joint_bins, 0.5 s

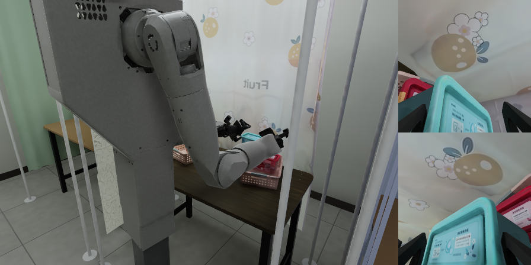R joints -13 -9 11 73 -61 -31 11, 714 -84 238, 75 61 -26, 15 -54 -83, 78. L joints 3 -3 -13 -84 59 1 -13, 689 58 252, 96 -12 -24, 14 -52 84, 78. Torso joints -116. Base. Head 0 62. Camera -376 -756 723, 62 71 -34, 75 -66 0

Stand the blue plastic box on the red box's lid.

97 133 127 82 131 141 136 221 160 124 117 171 136 99 124 221 128 128 128 128 128 128
